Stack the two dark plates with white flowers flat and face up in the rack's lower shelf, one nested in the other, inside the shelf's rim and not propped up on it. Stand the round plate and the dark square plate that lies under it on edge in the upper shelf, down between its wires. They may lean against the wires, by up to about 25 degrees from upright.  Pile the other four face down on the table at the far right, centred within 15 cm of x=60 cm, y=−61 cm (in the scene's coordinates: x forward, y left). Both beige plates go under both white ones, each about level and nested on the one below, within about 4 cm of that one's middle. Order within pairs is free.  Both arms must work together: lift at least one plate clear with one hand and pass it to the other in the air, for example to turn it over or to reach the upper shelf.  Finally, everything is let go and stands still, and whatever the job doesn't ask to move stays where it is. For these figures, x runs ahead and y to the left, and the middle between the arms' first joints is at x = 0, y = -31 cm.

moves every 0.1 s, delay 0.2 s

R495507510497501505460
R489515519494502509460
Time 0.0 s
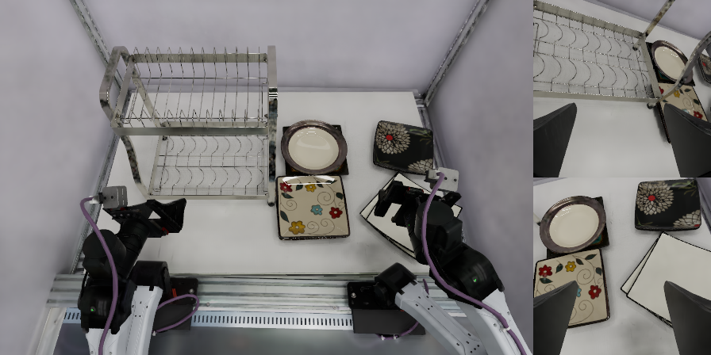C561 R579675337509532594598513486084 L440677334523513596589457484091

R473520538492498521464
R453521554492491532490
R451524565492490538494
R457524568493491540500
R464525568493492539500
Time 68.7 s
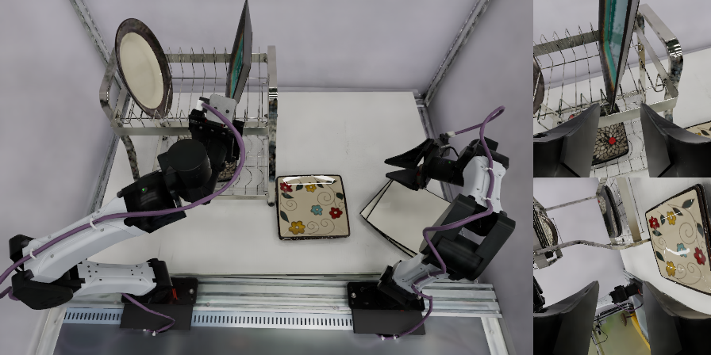C561 R580689363428541556530591472046 L482637356525504597594521475043

L544551477504512519500
L545554477504512519500
L545555477505513519500
L545555476505513518500
L544555476505513517500
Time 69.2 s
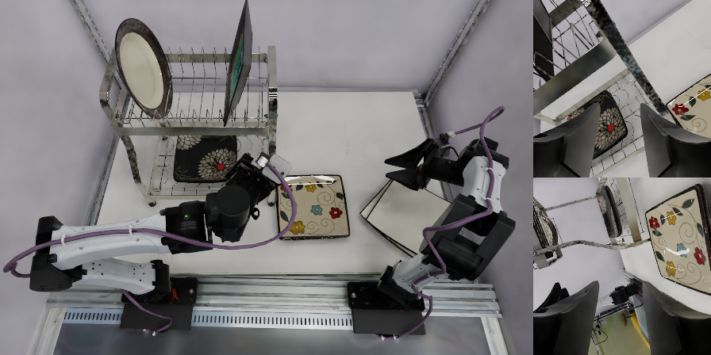C561 R580689363428541556530591472046 L500662345539512591575553460043

L544555476505513517500
L542556475505513516500
L542556475505514516500
L541557474505515516500
L541557473505516517500
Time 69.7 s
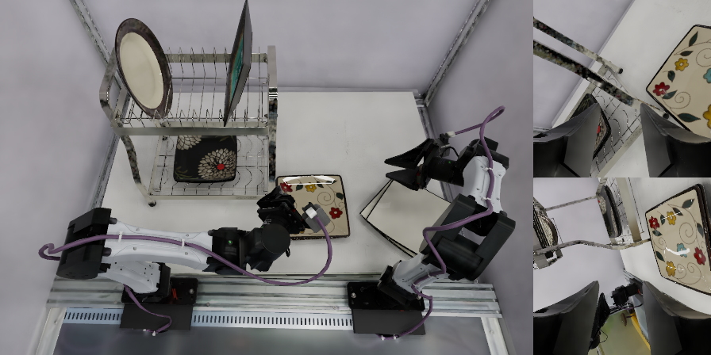C561 R580689363428541556530591472046 L514684337547520586552572455043

L541559472505516517500
L540560472505517517500
L537559474505517517500
L536555475505517516500
L531546479503514513500
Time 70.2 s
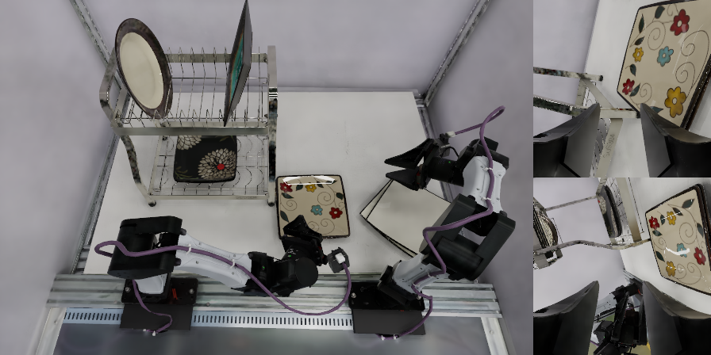C561 R580689363428541556530591472046 L527710328553530579519587454043

L527539482502512510500
L520519487501508503500
L515505491500506498500
L512495493499504495500
L511492493498504494500
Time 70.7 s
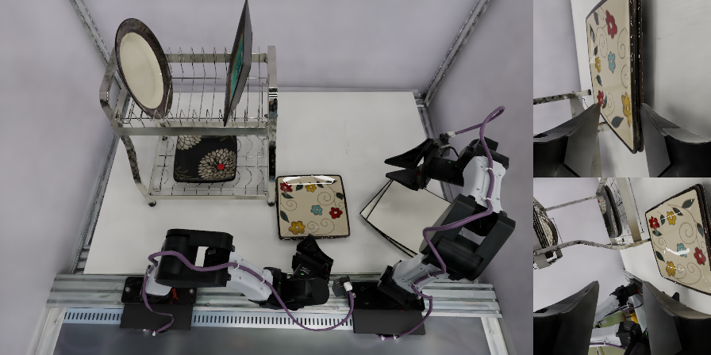C561 R580689363428541556530591472046 L533728324554538575495590457043

L510493493498503494500
L509494493498503494500
L508494494499503495500
L506495496499502496500
L503496498
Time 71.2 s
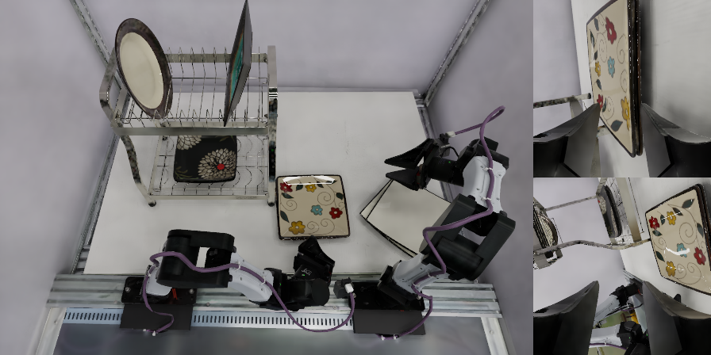C561 R580689363428541556530591472046 L535727322557537573497590457043

L501498500
hold
hold
hold
hold
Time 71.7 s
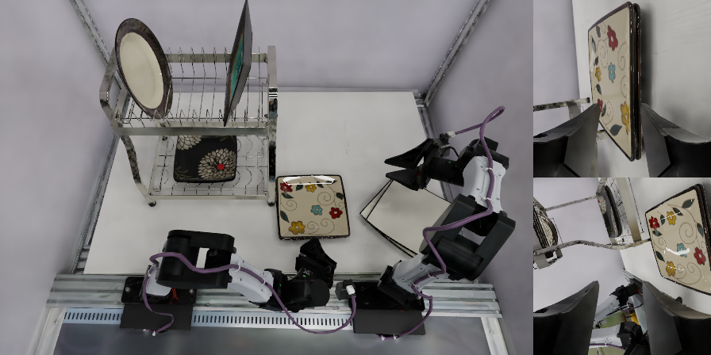C561 R580689363428541556530591472046 L536726322559536572499590456043

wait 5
L500508503
L502517505499499499500
L503526506499499498500
L504536507
L501532511
L500521514
L500510521
L499508526
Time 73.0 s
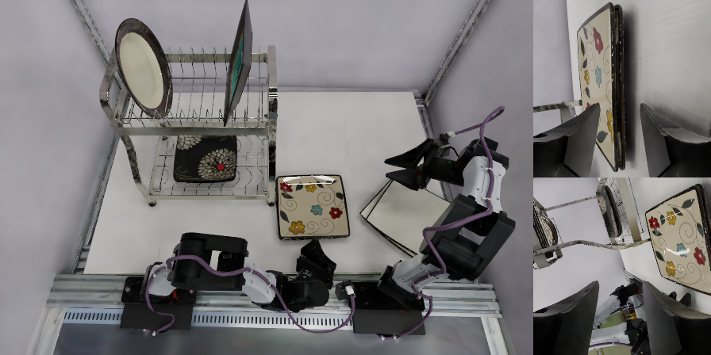C561 R580689363428541556530591472046 L537733324559536572500590456043

L497510530
L495512530
L494514528
L492514530
L490514525501499503500
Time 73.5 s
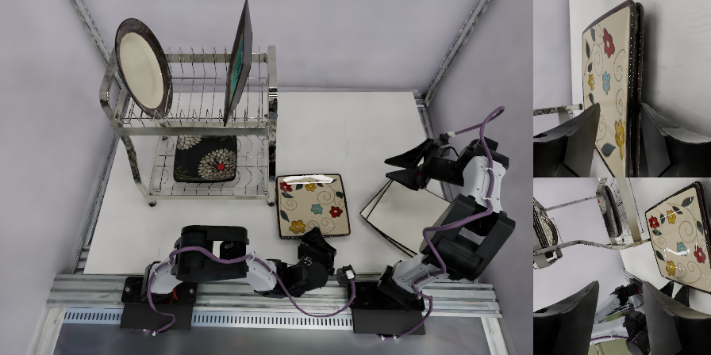C561 R580689363428541556530591472046 L539732333562535571503589454043

L489514520501498503500
L489514512502498503500
L491512507502498503500
L491512507501498503500
L490512507501498503500
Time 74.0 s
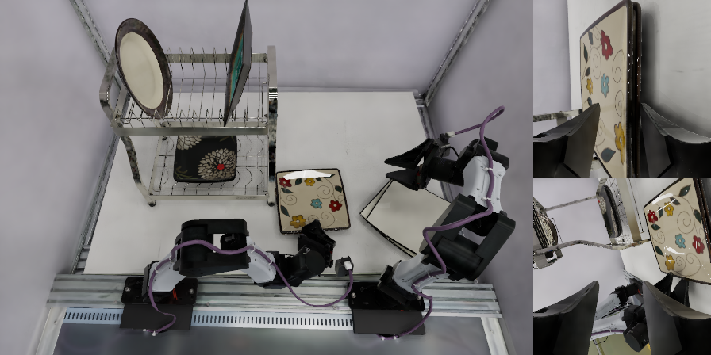C561 R580689363428541556530591472046 L539732337562535571503589454043

L491512506501498503500
L492510504501498503500
L496506500
L499502498
L500500498
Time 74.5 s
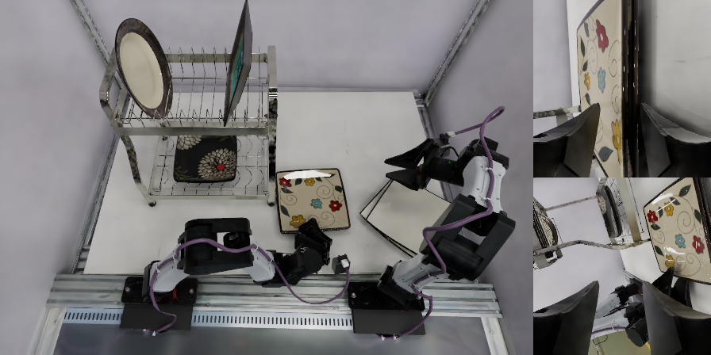C561 R580689363428541556530591472046 L536735339559535573502589455043

L501500497
L501500497
L501500498
hold
L500501503
L500501508
L500501512
L500501515
L501501513
L503501508
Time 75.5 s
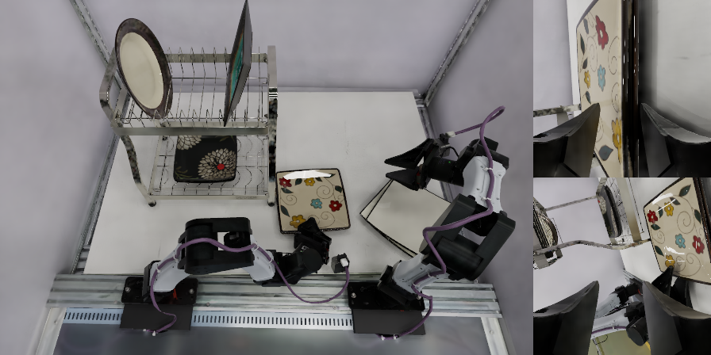C561 R580689363428541556530591472046 L536735342558535574502590456043

L505501502499503499500
L504501502499503499500
L504501502
L504501502
L504500502
L503500502
L501501502
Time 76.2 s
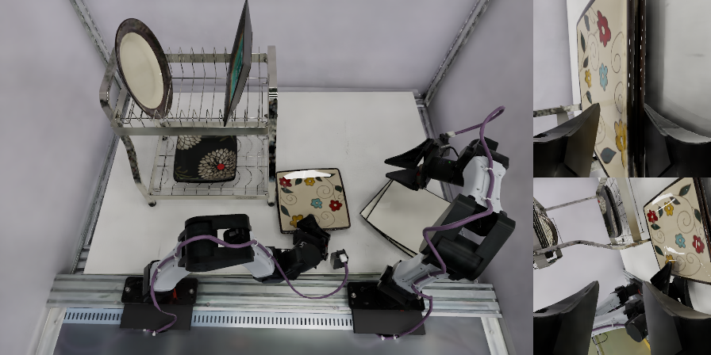C561 R580689363428541556530591472046 L536735343559535573501589455043

hold
hold
hold
hold
hold
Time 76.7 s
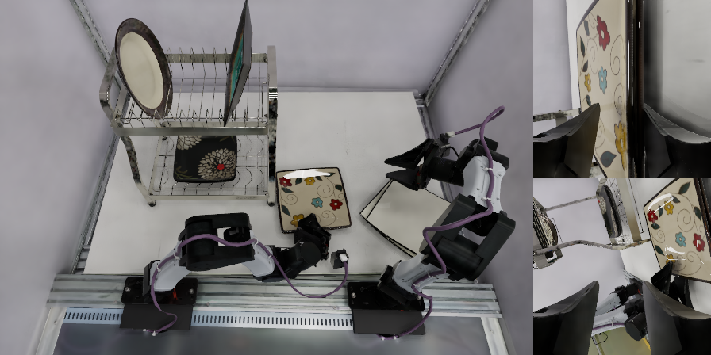C561 R580689363428541556530591472046 L537735343560535572502589455043

R500503513502494500529 L499501500500499501460
R500506525505487501529 L499501500500499501460
R499509543509480501521 L499496501501498500471
R495511552513475502500 L500496500500499499484
R487509547516475503500 L501497499499500500484
R483506540517476504500 L500497499499500500484
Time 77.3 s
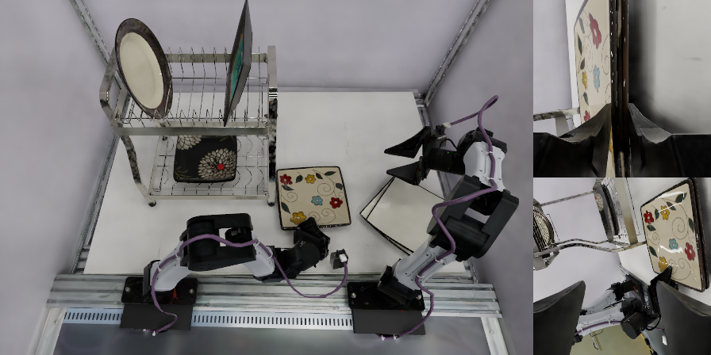C561 R582693375421540547533592478074 L536736343560535572501589455018

R485500521513483504500 L506496501499500502490
R489494508509490504500 L511494502499500504490
R492491498505496504500 L511483502499500504490
R494490497503498504500 L509473502499501504490
R496491500503499503500 L506463501
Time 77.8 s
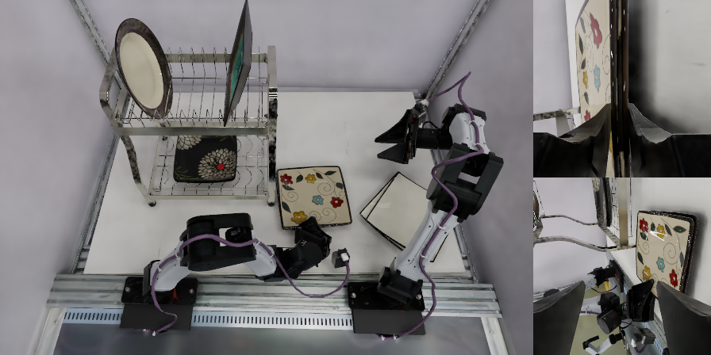C561 R579697385412534534535594496074 L538735344558537573501589455017

R496491500503499503500 L507453500501502500490
R497493501503499502500 L513444500505502497490
R498494501 L518433501509502493490
R498497501 L528414508517502487490
R498499501 L536394513524502482490
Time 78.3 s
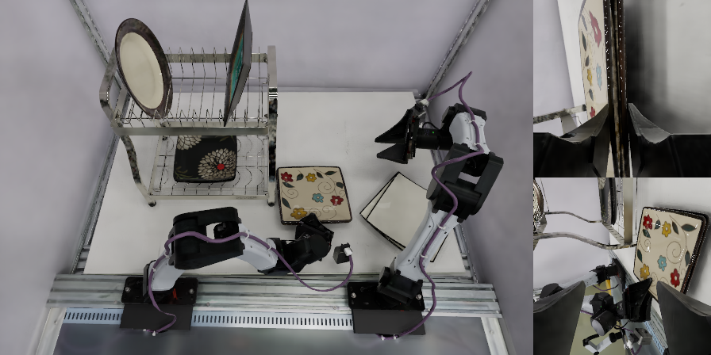C561 R578695385411531534533594500074 L536731345554545571492587451017

L537385523531504476490
L535379532536505470490
L524400540532503470490
L513421544528501472490
L506425535525497473490
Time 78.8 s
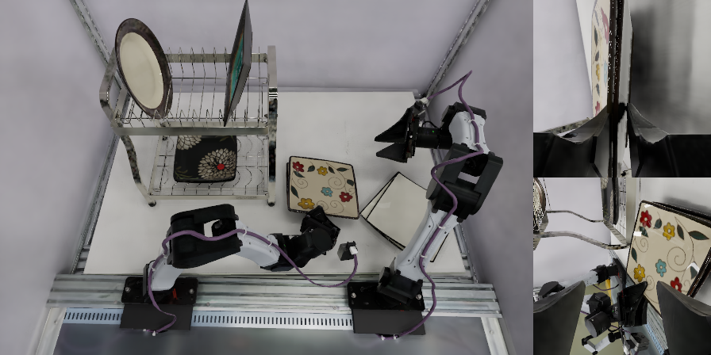C561 R578695385411531534533595500074 L543724351563536569488592463016

L504421524522495474490
L509411513522495472490
L513409507521497472490
L514409506520497472490
L514409506520497472490
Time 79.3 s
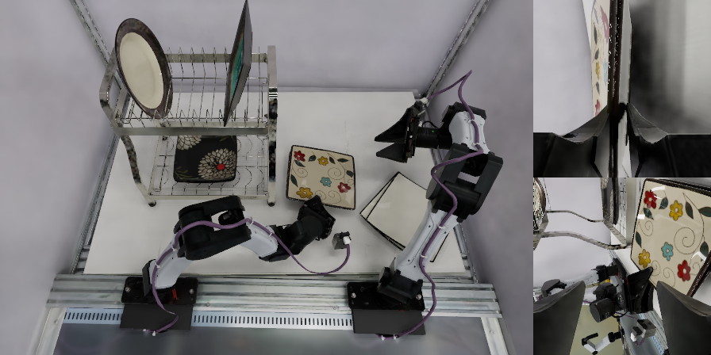C561 R578695385411531534533595500074 L540728357562535571487593466015

L514410506520497471490
L514411506519496470490
L512413508517496470490
L510417510515495470490
L508423511513495470490
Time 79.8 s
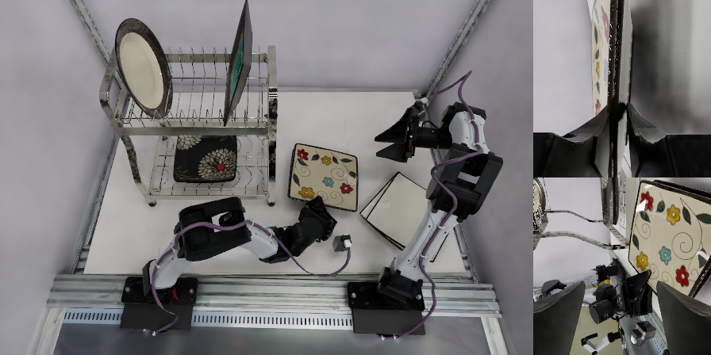C561 R578695385411531534533594500074 L542724356563530572485595473015

L509429509511497471490
L509439507509499473490
L509453503506501477490
L508468501504503481490
L508480499503504486490
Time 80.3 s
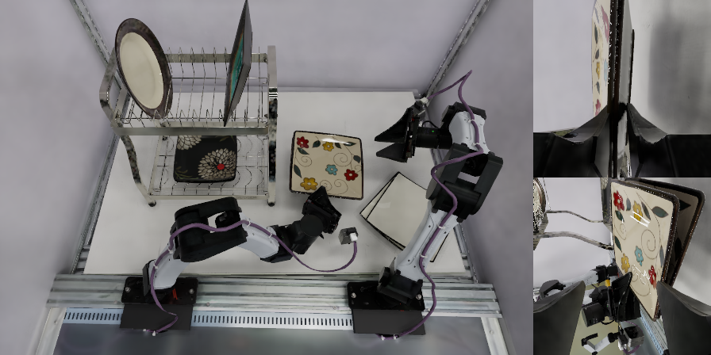C561 R578695385411531534533594500074 L542710359561515577499598481015

L507488498502504489490
L507492498501504491490
L507492498501504492490
L507492497501504492490
L506492497501503492490
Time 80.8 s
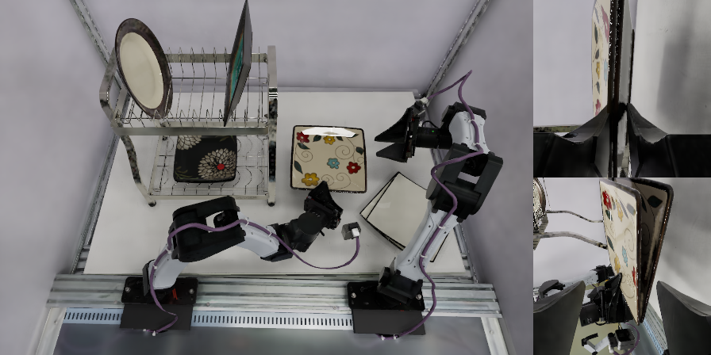C561 R578695385411531534533594500074 L543707359562511577504598482015

L504491498501502492490
L503491499501501492490
L501491500501500492490
L501491500502500492490
L500490500502500492490
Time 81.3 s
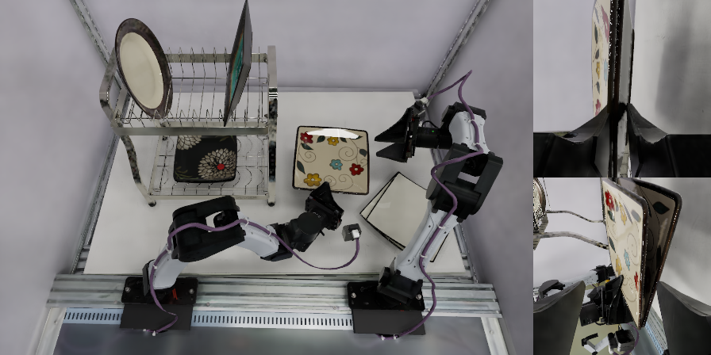C561 R578695385411531534533594500074 L544708358565512575505598481015

L500490500502500493490
R499508495500503502500 L500490500502500493490
R498515490500506505500 L500490500502500492490
R496523484500510508500 L500490500502500492490
R497519483504513509500 L500490500502500493490
R494511490508513508500 L500489500502500492490
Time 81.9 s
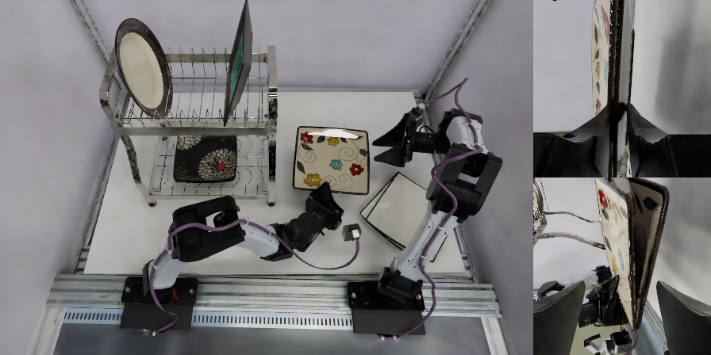C561 R575703380411530535528595491074 L544708358565512575504598481015

R492506498511512507500 L500487500503500492490
R481501507511508505500 L500485500503500492490
R473498512510504504500 L500485500503500492490
R466494516509501503500 L500484500503500491490
R465492516509500502500 L501483500503500491490
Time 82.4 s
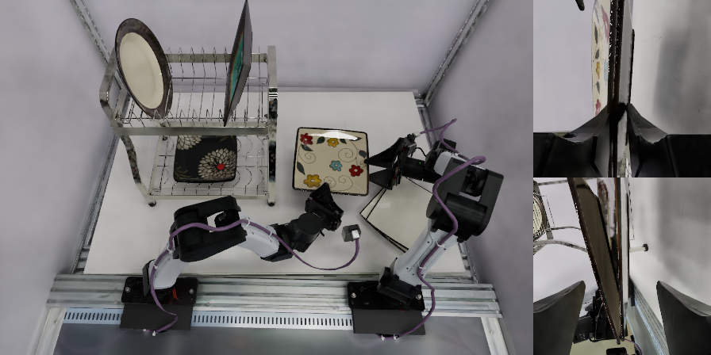C561 R568711376414524546522597489074 L544709358564513575504598480015

R479491513508502501500 L502483501503500491490
R492490511507503499500 L502481501503500491490
R502489509507504498500 L502481501503500491490
R503491505506503498500 L502481501503500491490
R503493502505502498500 L502481501503500491490
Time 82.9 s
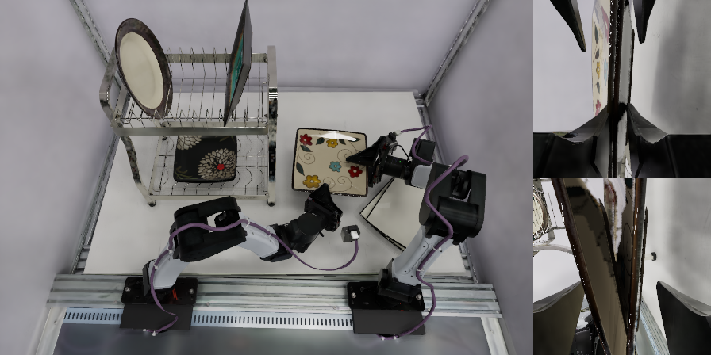C561 R560710379413520546519598493074 L544710358564513575503598480015

R503494500504502498500 L502481501503500491490
R502496499503501499500 L502481501503500491490
R501498499 L502481501503500491490
L502481501503500491490
R501502499 L502482501503500491490
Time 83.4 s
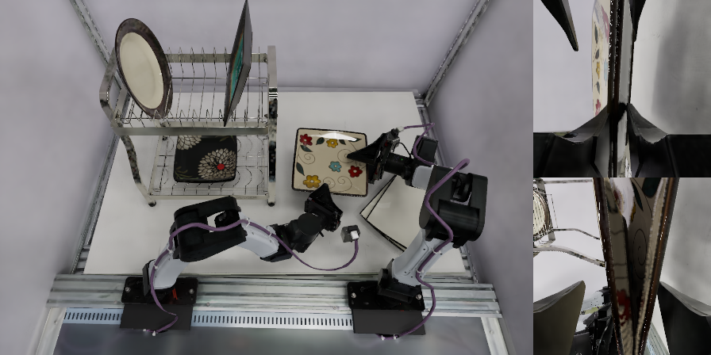C561 R560708380414520547521598497074 L544710358565513575503598480015

R501502499 L502481501503500491490
L502481501503500491490
L502482501503500490490
L502482501503499490490
L502482501503499490490
R499501500500500500460 L502482501503499490490
R499501500499500500460 L502482501503499490490
R499501500499500500460 L502482501503500490490
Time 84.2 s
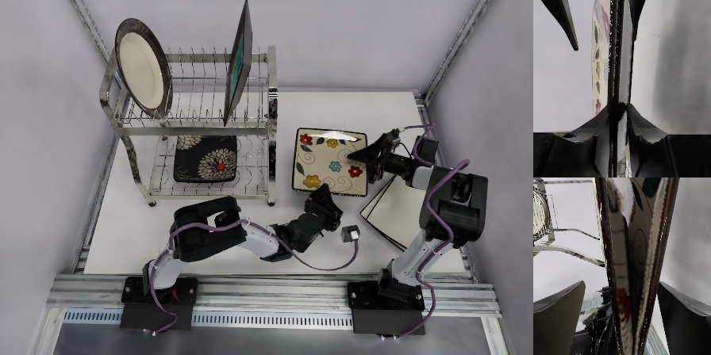C561 R561709380415520548521598496050 L544709358564512575504598481015

R498497499501498501463 L502487500502500492490
R498497499501498501468 L502488500501500493490
R498496499500498502478 L503489499500500492483
R499497499500499502478 L503489499500501492482
R499496499500499502478 L503489499500501492482
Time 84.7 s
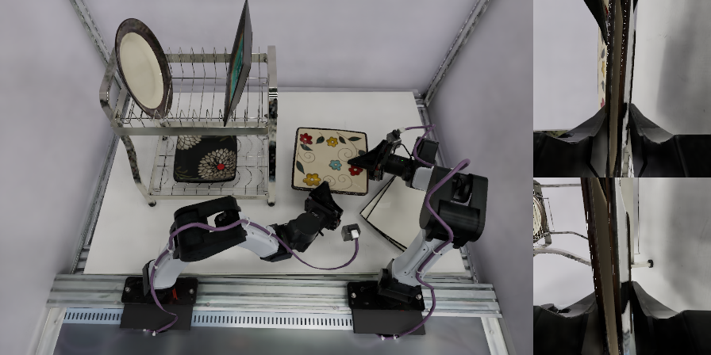C561 R561710380416521549522597496022 L544708359564510576505598483019

R499496499 L503489499501501493490
R499497499 L502489499501501494490
R499497499 L503489499501501494490
R499497499 L503489499501501494490
R499497499 L502489499501501494490
R499498499 L502490499501501494490
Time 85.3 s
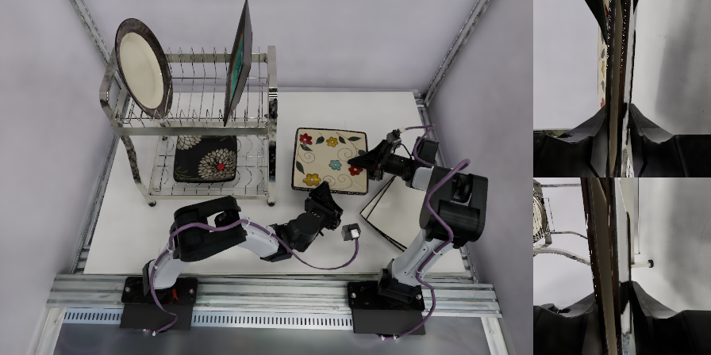C561 R561710380416521549522597497022 L544708359564510576506598482019

R499498499 L502490500501501494490
R499499498 L502490499501501494490
R499499498 L502491499501501495490
R499500498 L502491499501500495490
R499500498 L501491500501500495490
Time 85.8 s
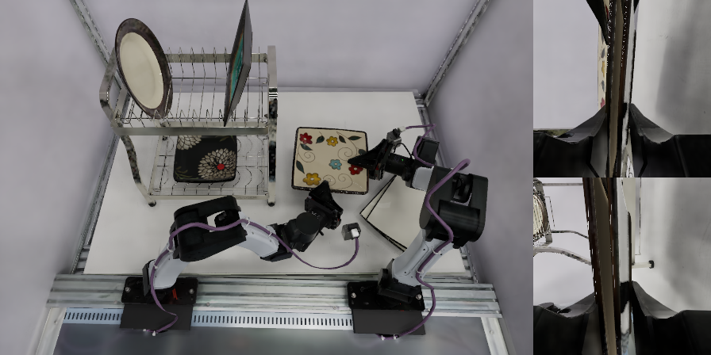C561 R561709380415520549522598498022 L544707359564509576507598482019

R499500498 L501491500501500495490
R499500498 L501491500501500495490
R499500498 L501491500501500495490
R499500498 L501491500501500495490
R499500498 L501491500501500495490
L501492500501500495490
L501492500501500495490
L501491500501500495540
L501492500501500495540
L501494500501500496535
R499495500507497498490 L497512499498501504500
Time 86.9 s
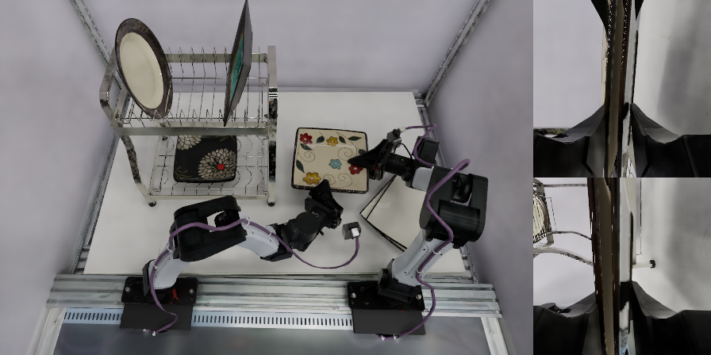C561 R561711379416522550518598488022 L545701359564501577516598485057

R498493502511496496490 L497515499497501505500
R498493502512496496490 L498516499497501506500
R498493502511496496490 L498515499497501505500
R498493502511496496490 L497513487498501505500
R498492502509497497490 L496509476498501505500
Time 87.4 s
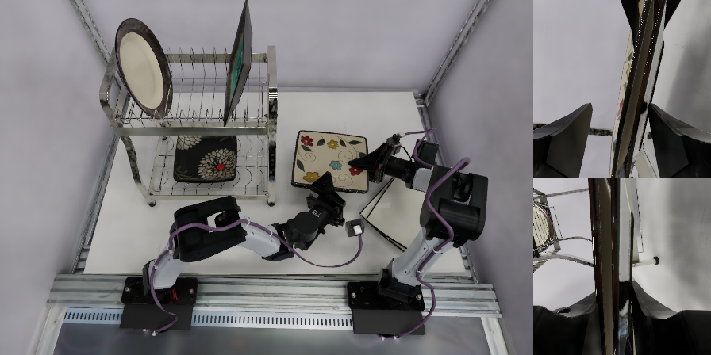C561 R561711379416522549519598488022 L545702359564502577515598485059

R499492502507497498490 L494505464499500504500
R502491503505499500490 L493500454499499503500
R504491504501502494490 L489498452501506507500
R504492505497503487490 L483500455504512512500
R505483507495504480490 L475512461506519521500
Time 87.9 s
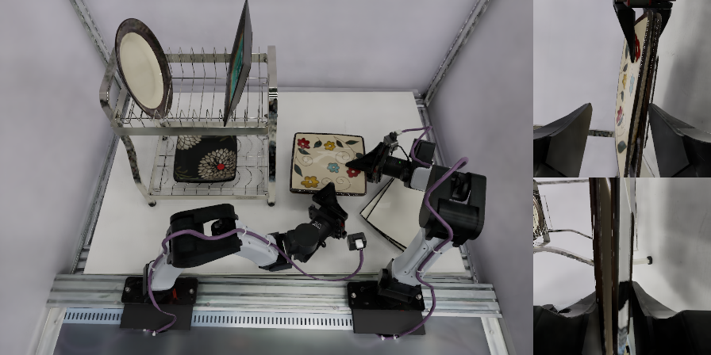C561 R560712379415524548525597497022 L546693343571496571520597485059

R504474508495504475490 L477523464509524527500
R504467506496502472490 L483530465510526530500
R506466504496502471490 L489536466510526531500
R508468504496501470490 L496547476507518529500
R511470503497502469490 L500559485503511528500
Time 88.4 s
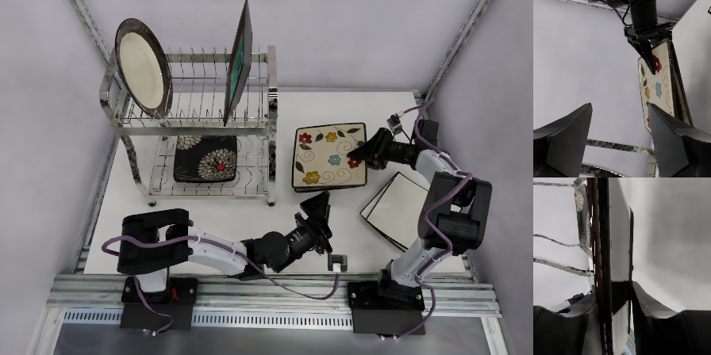C561 R561702385426547549555583503022 L537678331587490549514599495059

R514473503498502469490 L502567493500505527500
R516474504499502468490 L501570497498502526500
R518476506500502467490 L499568499498500525500
R520479509501502466490 L498566501497499524500
R522485513501502466490 L499561501497499522500
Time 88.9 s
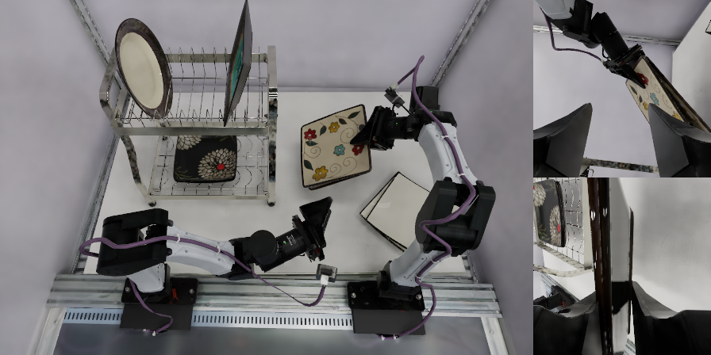C561 R562691387443567547579561510022 L538678328591492542509600498059

R526491515501502465490 L500550502498499518500
R529494517502503463490 L499534502498499513500
R532493519504504462490 L498518502499499508500
R534489522507504461490 L498507501499499504500
R535486526510504460490
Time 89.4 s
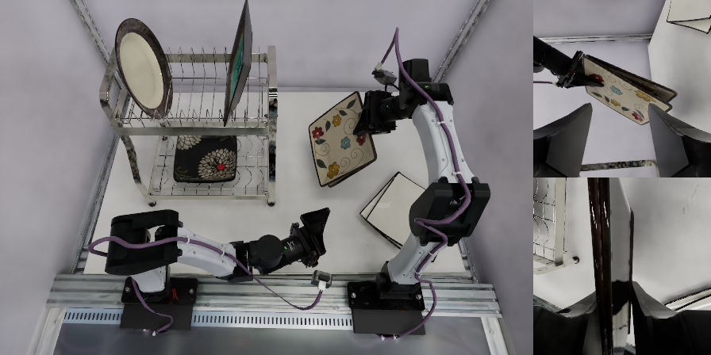C561 R563684390465582545593528522022 L538694328590510542490599497059

R537484530513504459490 L500498501
R539483534515505458490 L500495501
R541482537517505457490 L500494501
R543481541519506456490 L500494501
R544480545522507455490 L500494501
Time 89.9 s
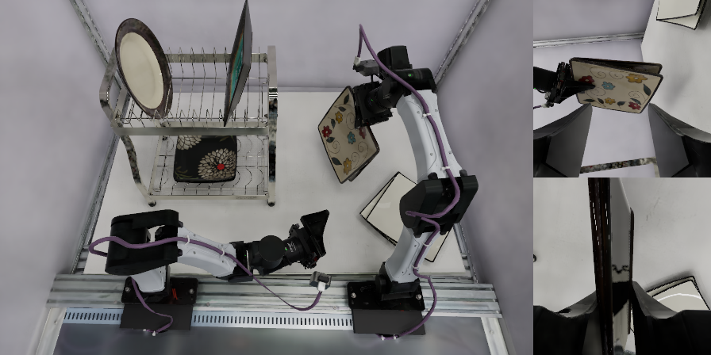C561 R564683395486587548594497534022 L537695328590513542488599496059

R544477550525507455490 L500494500
R544475556528508454490 L500494501
R546476559530509453490 L500494500
R548480559531510452490 L500494500
R549480558531512451490 L500495500
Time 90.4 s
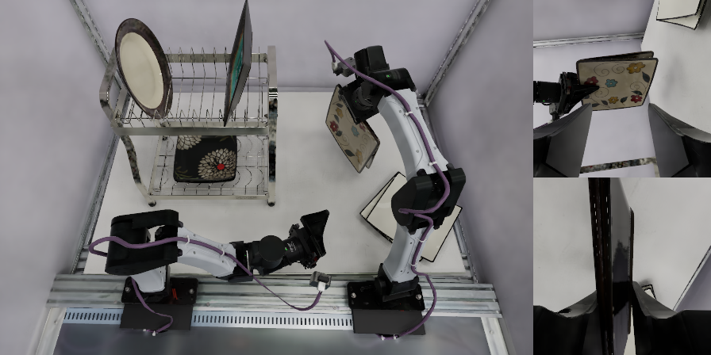C561 R564684403502582557585469543022 L537695328590513542488599496059

R550477556533513451490 L501496500
R550470555535514450490 L501498500
R550463554538516450490 L501498500
R551456552540517451490 L501498501
R551453547540519452490 L501498500
